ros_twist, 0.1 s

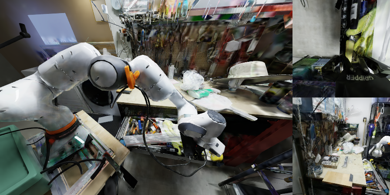R 379 -610 -170, -1 -1 -100, 87 49 -1, 36. Camera 30 -523 442, 64 49 -59, 59 -81 -2

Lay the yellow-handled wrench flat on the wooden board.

twist: {linear: {x: 0.005, y: -0.002, z: 0.001}, angular: {x: 0.00, y: 0.00, z: 0.00}}
gripper: {position: 0.036}
